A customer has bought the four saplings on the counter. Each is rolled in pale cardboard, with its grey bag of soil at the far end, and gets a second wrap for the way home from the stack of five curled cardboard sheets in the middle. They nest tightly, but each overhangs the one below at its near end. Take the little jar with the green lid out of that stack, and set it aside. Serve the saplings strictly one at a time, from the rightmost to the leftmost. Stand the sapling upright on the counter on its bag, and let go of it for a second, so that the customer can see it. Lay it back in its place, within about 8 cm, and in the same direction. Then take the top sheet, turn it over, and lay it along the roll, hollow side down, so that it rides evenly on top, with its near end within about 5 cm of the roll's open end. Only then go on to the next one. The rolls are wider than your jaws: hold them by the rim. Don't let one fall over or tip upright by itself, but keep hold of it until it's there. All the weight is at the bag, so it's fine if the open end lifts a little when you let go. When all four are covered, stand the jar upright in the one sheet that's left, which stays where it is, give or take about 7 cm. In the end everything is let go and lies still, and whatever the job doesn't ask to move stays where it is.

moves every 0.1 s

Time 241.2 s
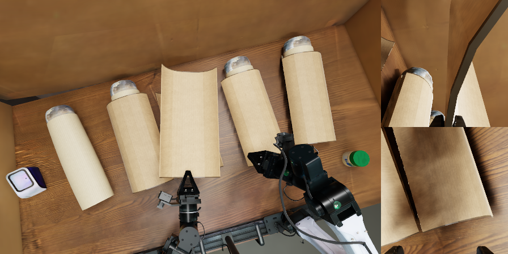C581 R554691259446576537579561490040 L497702245495505600516401506002

R531512521504499492507 L465499485497499517500
R533511520504499492507 L466499485497499517500
R533511519504499492500 L468500485497500517500
R534511517503499492506 L469501485497501517500
R534512515503499492506 L469502486497501517500
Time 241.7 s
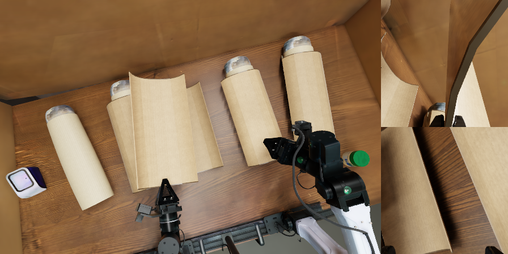C581 R569694269457578545584553489051 L478699239484506598534407511002

R535511514503499493500 L471503486496502517500
R536511511502499493506 L473504487495502517500
R537512510501499493506 L474502487495503517500
R536513509501499492500 L475501487496504516500
R536513506501499492506 L475498487496504516500
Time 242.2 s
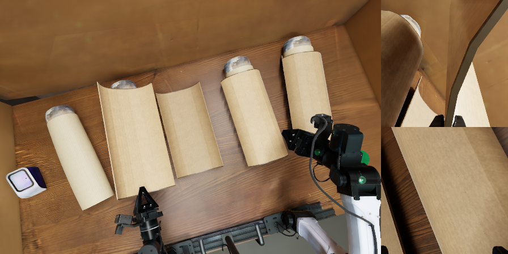C581 R586696276467580551588545487059 L460699232472507596550416521002

R537512505501499493506 L477497488496505517500
R539513504500499493500 L477496489496505517500
R539514502500499493506 L477494490496506517500
R538513500500499493506 L476493491497506517500
R537512498500499493500 L476491491497505517500
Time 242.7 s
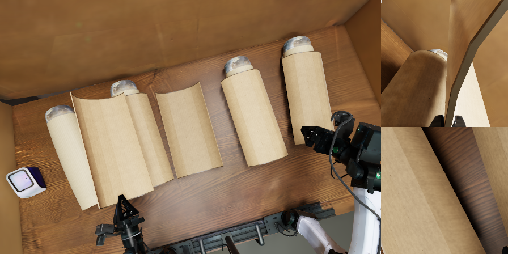C581 R605699278479581554592535482069 L443700226463507593563428530002

R537514496499499493506 L476489491497505517500
R538515495498499494506 L475488491497504518500
R538515493498499494500 L473486491497504518500
R537515491498499494506 L472486491497503518500
R536513489498498494506 L471486490497503518500
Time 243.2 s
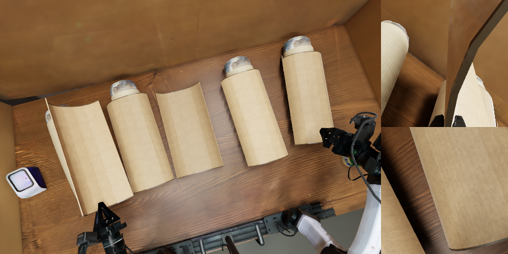C581 R623702276490583555594526478078 L428699220458504590574443537002

R536514488498498494500 L470487490497502518500
R535514486498498495506 L469487490497501518500
R534514484498498495506 L468488490496501517500
R533514483498498495500 L467490489496500516500
R531514481497498496506 L480489494491501525500
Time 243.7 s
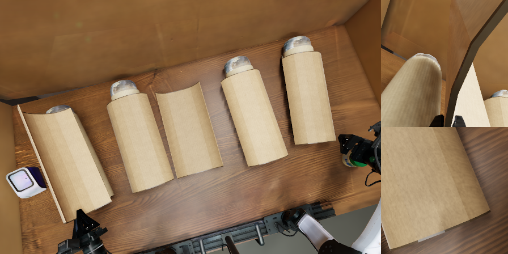C581 R641704270501584554595516473087 L412697215452499588581461544002

R530515479497498496506 L493491498486502532500
R530515479497499497500 L501491501482503539500
R528515477497499497506 L501490501480503543500
R528516475497498497506 L501491501479502544500
R527515474497498497500 L500491501478501545500
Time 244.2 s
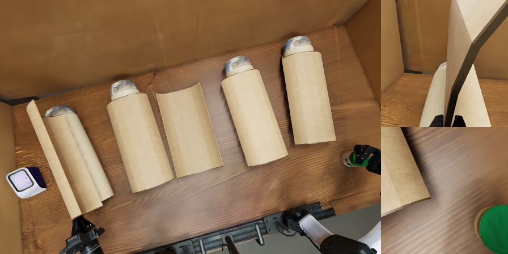C581 R657707260510586551595507468096 L411698215454499589588509546002

R525519474497498498505 L500492501477501548500
R522523475497498498505 L500492500476501550500
R516524478497498499500 L500492500479501545500
R509534481497497501500 L501492501477501547500
R507542484498497502500 L501492501476501550500
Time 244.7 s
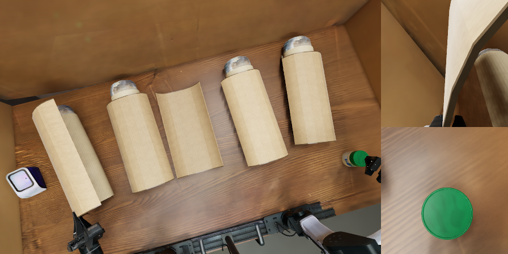C581 R669712251519586548594499466101 L411698215454499589567566535002

R501541487498498504500 L501492501479501543500
R495544492498498505500 L501492501480501542500
R492547496499497504500 L501492501480501542500
R490552496499498506500 L501492501479501543500
R487541495499499507500 L502507499482502533500
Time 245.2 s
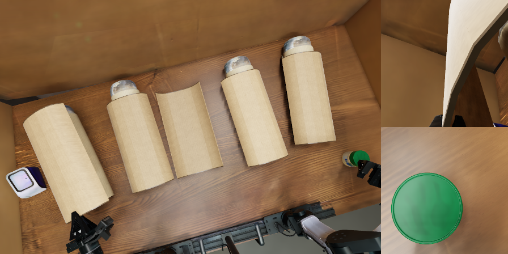C581 R671727249519586547594497467101 L411699214454499589524596514002

R487525497499499507500 L503522498484502522500
R489513498500499505500 L503522498489502512500
R490510499500499504500 L505533497490503506500
R490510499500499504500 L506538497490503504500
R490510499500499505500 L506534498492503502500
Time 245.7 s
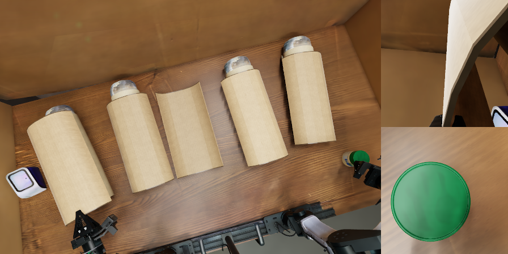C581 R671730248518587546594498467101 L410707213454505589510600500002

R491508500500499504500 L507531498493503502500
R494506500501499503500 L506527497494503503500
R495505500 L507530497494503501500
R497502500 L507525498495503500500
L507520499496503500500
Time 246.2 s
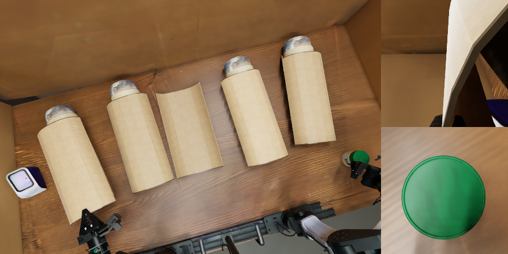C581 R668732248515587547595501468101 L411718212454511588506599490002

L507517499497502499500
L507516499497502498500
L506515500498502497500
L505514500498502497500
L505517500498502496500
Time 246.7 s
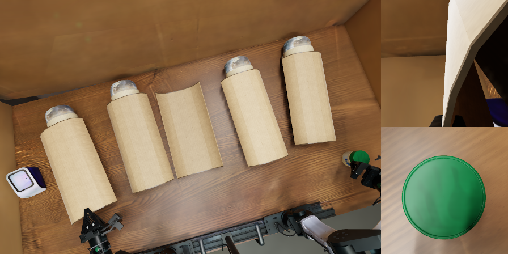C581 R668732248514587547595502468101 L411721212455513588504599487002

L506518499497501495500
L506518499498501494500
L506516499498501494500
L506516499499501493500
L506514499499501494500
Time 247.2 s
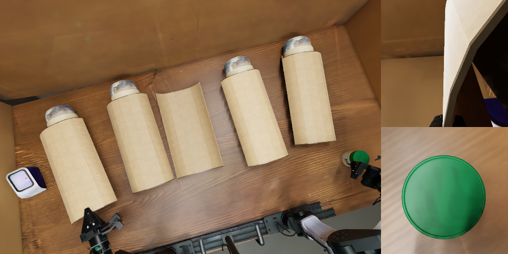C581 R668732248514587547595502468101 L411722212455514588503599486002

L506514499499501493500
L506513499499501494500
L506512499499501494500
L506510499500501495500
L505507500500501497500
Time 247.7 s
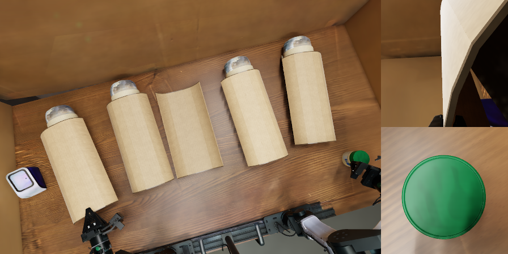C581 R668732248514587547595502468101 L411724212455516588505599485003

L504506501
L503503501500501498504
L502501501
hold
hold
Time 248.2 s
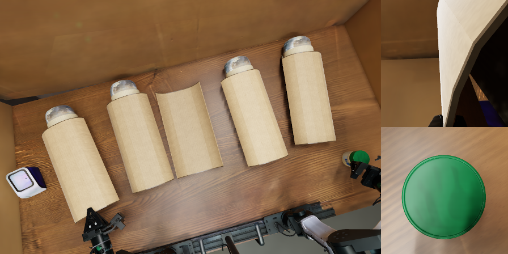C581 R668732248514587547595502468101 L412725212456517588507599485003

hold
hold
hold
hold
L500499500500500500514
L500499500500500500510
